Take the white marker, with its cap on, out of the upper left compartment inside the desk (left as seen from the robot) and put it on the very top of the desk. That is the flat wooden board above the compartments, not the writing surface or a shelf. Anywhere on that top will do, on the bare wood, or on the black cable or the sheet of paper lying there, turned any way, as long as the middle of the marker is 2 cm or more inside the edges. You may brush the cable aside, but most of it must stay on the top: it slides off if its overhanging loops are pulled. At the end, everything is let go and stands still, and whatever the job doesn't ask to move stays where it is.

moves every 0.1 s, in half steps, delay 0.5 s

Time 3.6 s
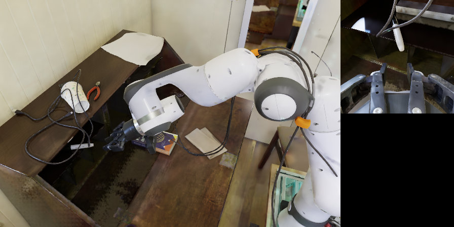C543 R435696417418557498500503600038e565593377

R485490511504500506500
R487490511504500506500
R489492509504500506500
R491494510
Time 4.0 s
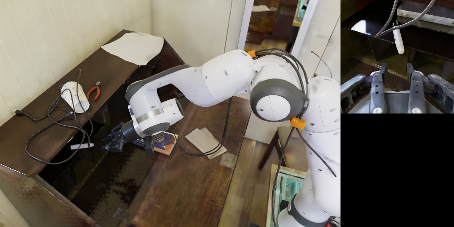C543 R433698418416554498498501600038e564595378

R494498506
R496500502
hold
hold
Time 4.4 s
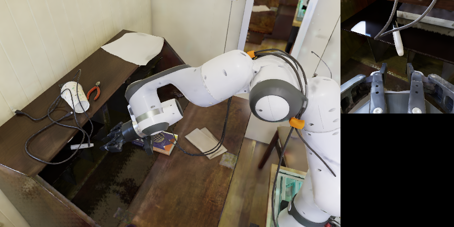C543 R432697418415552498498500600038e563595378

hold
hold
hold
hold
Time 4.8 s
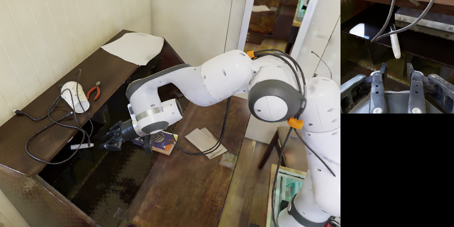C543 R431697419414551499498499600038e563595378

hold
hold
hold
R480498499
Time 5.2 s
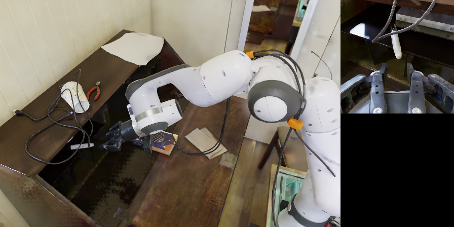C543 R431697419414551498498499600038e563596378

R458498498500500502500
R442500499
R438508501498500502500
R446514503
R456518508
R464518508500502498500
R469516508
R474514507
R482510507
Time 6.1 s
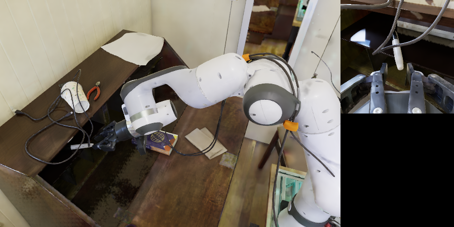C543 R424695418413548497497499600038e560598378

R484512507
R484514507
R484516507
R488514505
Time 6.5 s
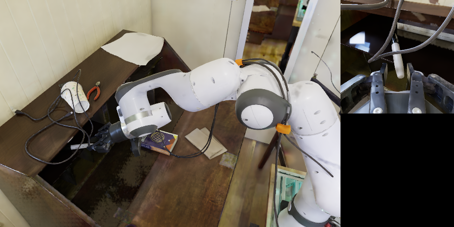C543 R419697418412547497497500600038e557602379

R492512506
R496508506
R498504508
R500504506
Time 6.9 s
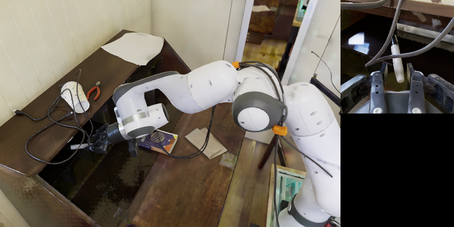C543 R417698418412547497497499600038e555604379

R500504506
R500504504
R498504502
hold
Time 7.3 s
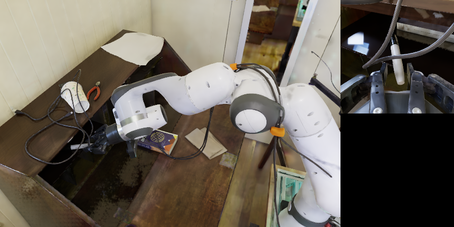C543 R415699418412547497497499600038e554606379

hold
hold
hold
hold
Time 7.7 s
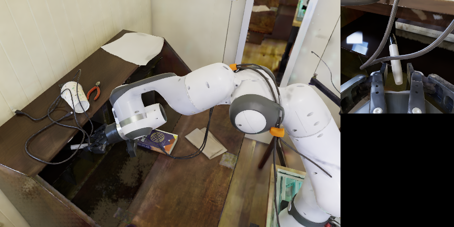C543 R415699419413548498497499600038e554606379

R502504500500500500462
R502504500500500500462
R502504498500500500465
R502504496500500500475
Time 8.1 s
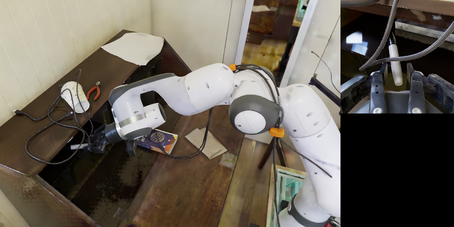C543 R415699419413549498498499600038e553606379

R500502496500500502484
R500502496500500502484
R500502496500500502484
hold
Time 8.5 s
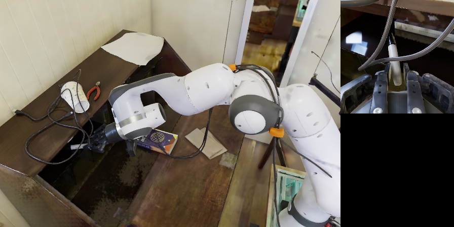C543 R415699419413549498498499600021e553606379

hold
hold
hold
R502496498
R500492498
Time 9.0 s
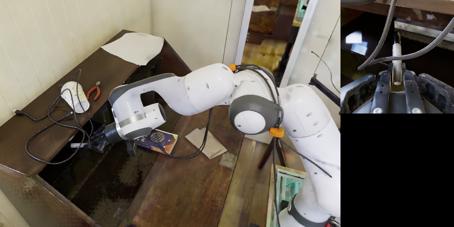C543 R415699419413549498498500600016e553607379

R506486498
R512480497
R512480499
R512480499
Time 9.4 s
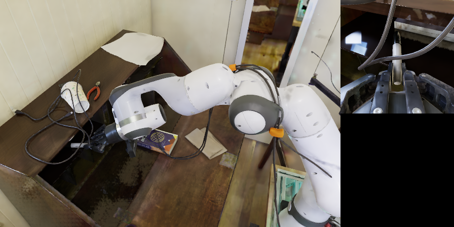C543 R415699419412548499498499600016e553606379

R512480497
R512480497
R512480497
R510480499
R508480500
R504482500
R502488502
R500496504
R500502504
R498506504
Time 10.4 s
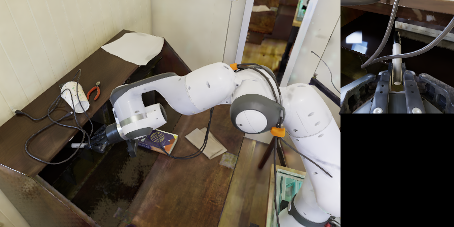C543 R416698419413549499498499600016e554605379

R498506502
R496504502
R496504502
R496502502
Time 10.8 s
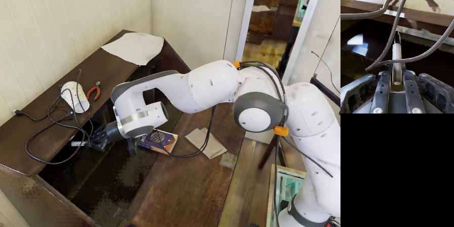C543 R417696418412548499498499600016e555604378

R496502502
R496502502
R496502502
R526502501
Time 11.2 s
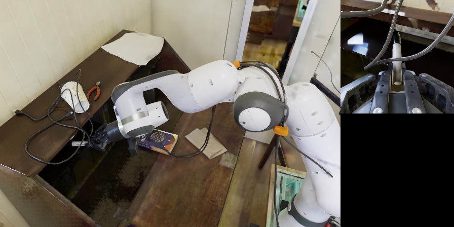C543 R417696419412548498498499600016e555604378

R556500503
R556498501
R576488502
R590478499
R604474496
R614472496
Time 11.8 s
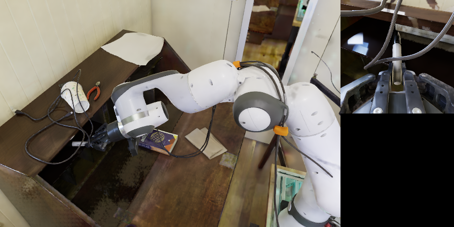C543 R418697419413549498498500600016e556603379

R620468497
R622468497502502502490
R595470493
R594466495
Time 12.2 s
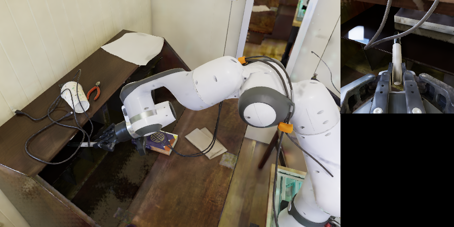C543 R426699420413549497497501600016e559599379

R594464497504504502490
R604462500504504504490
R584466501504504504490
R586458507504506504490
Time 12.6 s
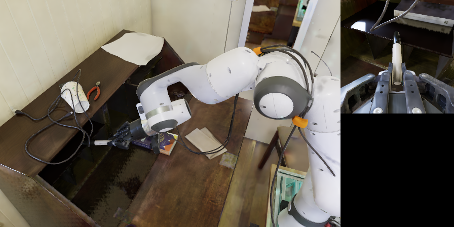C543 R440697421413550497498501600016e568592377

R585452513504508504490
R593446519504510504490
R573452512504508504490
R578436530504512504490
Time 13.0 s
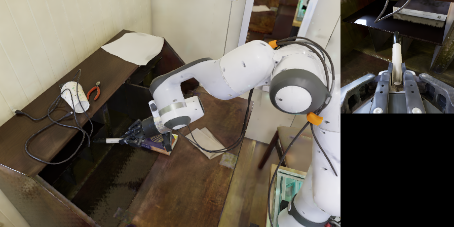C543 R452695422414551498499501600016e575586375

R582420547504516504490
R578404576502522502490
R573394596502524500490
R553404597502524500490
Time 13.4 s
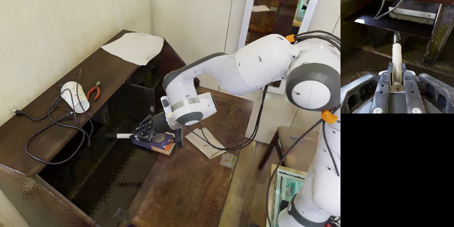C543 R462691425414550502502501600016e583581373

R533420590502520498490
R517436585502518498490
R507460562502514496490
R492466568502514498490
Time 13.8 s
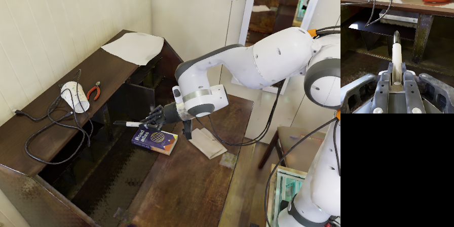C543 R473679436413549510511501599016e592577369

R482470577502514496490
R473468593502516496490
R476478579502512496490
R462486578502512496490
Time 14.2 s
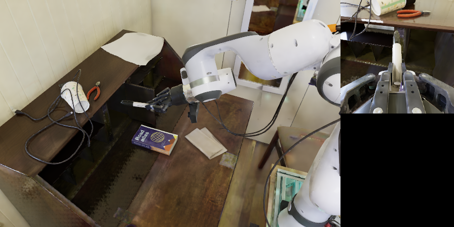C543 R477669446414548516518501598016e597575368

R450492579502512496490
R437492589502512496490
R448494573504510498490
R438500571504510498490
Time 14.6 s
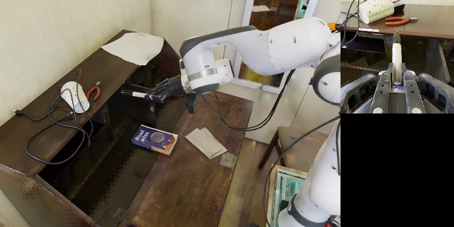C543 R475663455415548520523501597016e595576370

R430504570504508498490
R418504574502508498490
R433504560504508498490
R425508558504508498490
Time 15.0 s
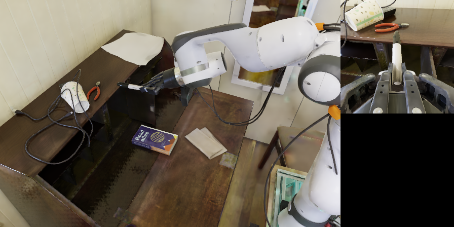C543 R470661464416549522526501597016e590578374

R417512556504508498490
R411510553504508498490
R427508544504508498490
R434512540504506498490
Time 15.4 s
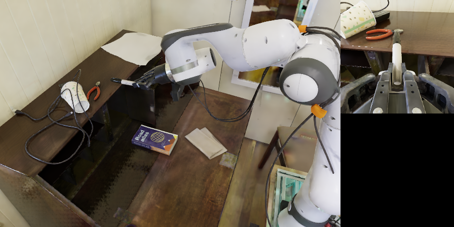C543 R461661471416549523527501596016e582583379

R442512537504506500490
R446510537504506500490
R452508533506506500490
R458506530506506500490
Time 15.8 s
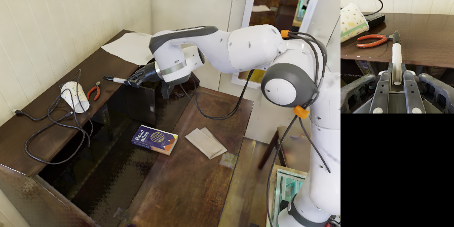C543 R452663476417550524528501596016e575589383

R467508524506506500490
R473508523504506500490
R477510519504506500490
R479510519504506500490
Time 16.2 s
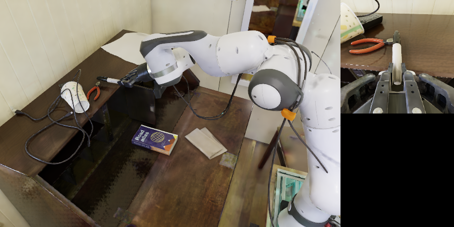C543 R445666479417550523528502596016e569594386

R481512517504506500490
R485512515504506500490
R487512511504506500490
R489510509504506498490
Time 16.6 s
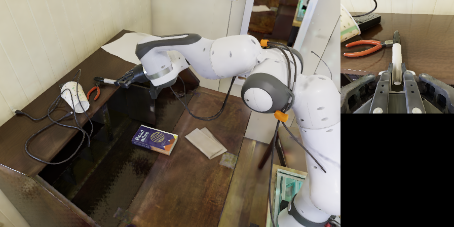C543 R441668481417550524528501596016e566597388

R492508508504506500490
R492506508502506500490
R492506506502506500490
R492502504
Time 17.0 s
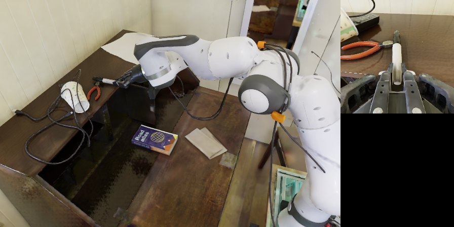C543 R439668482417550524528501596016e565599389

R494502504
R498502504
R500502504
R502502504
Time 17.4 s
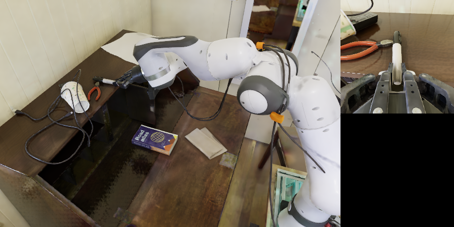C543 R439669483417550525529500596016e564600389

R502502502
R504502502
R504502502
R504502502
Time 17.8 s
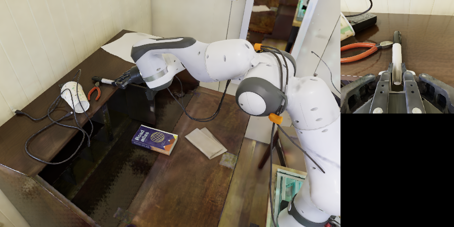C543 R438669483417550527531500595016e563601389

R504502502
R504502502
R504502502
R504502502502498498520
R504502502502498498520
R504502502502498498520
R502502500500498498511
hold
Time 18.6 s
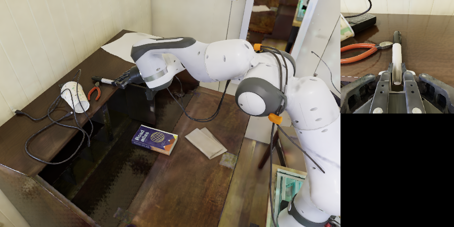C543 R438669483417549527531500595016e563601389

hold
R500502496
R500502496
R500502496
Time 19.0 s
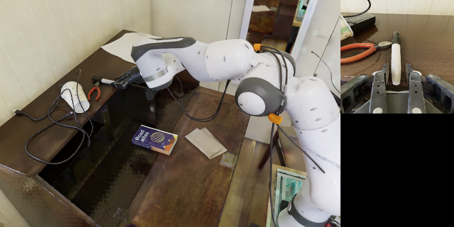C543 R438669484417549527531500595035e563601389

R500502496
R500502496
R500502496
R500502496
R510482493498500502540
R523460487500500500540
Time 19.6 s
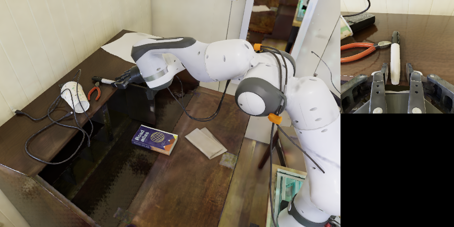C543 R438669484418550527531499595036e563601389

R545434480500500500540
R564408469500500502540
R578394462500500504532
R589394457498500504523
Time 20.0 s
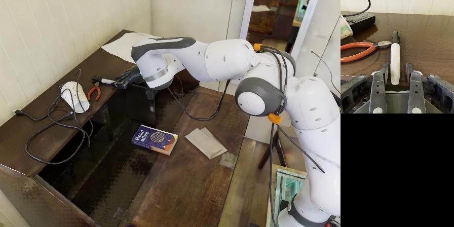C543 R438669484418550527531499595037e563601389

R570420460498498504515
R550446465498498502506
R528468471
R515480479
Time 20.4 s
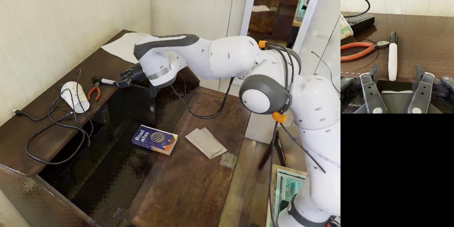C543 R444663484418550528531498595073e568596387

R507482484
R503478488
R503476488
R501480490
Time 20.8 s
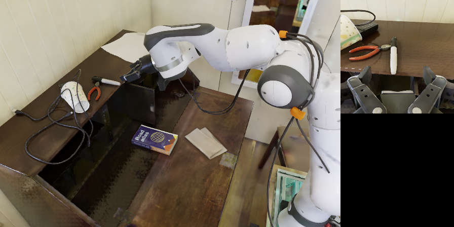C543 R451656481418550528531499595088e574589383

R500488492
R498496496
hold
R498504502
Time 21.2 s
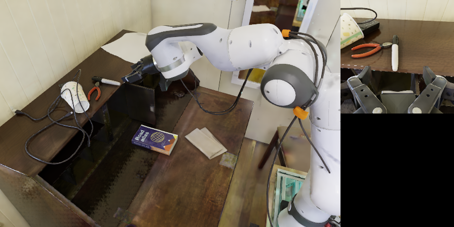C543 R452655480418550527531499595088e576588382

R498504504
R498502504
R498502504
R498502504
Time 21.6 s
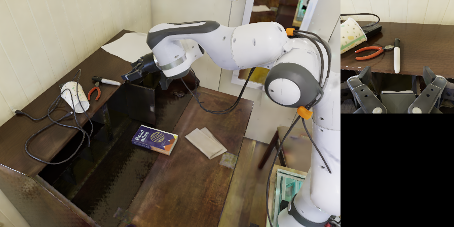C543 R453653478417549527531499595088e577587381

R498502504
R498502504
R498502504
R498502504
R498502504
R498500504
R498500504
R498498504
R498498504
R498498504
R498498504
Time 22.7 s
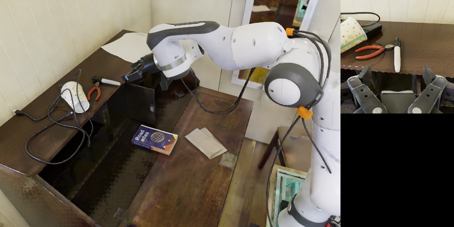C543 R453653478418550527531500595088e577587381

R498498504
hold
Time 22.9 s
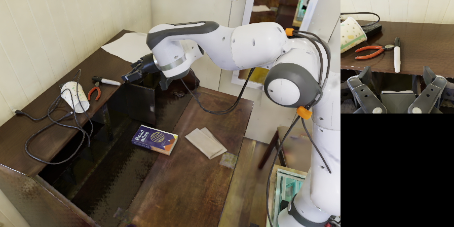C543 R452653478417550527531499595088e577587381

done
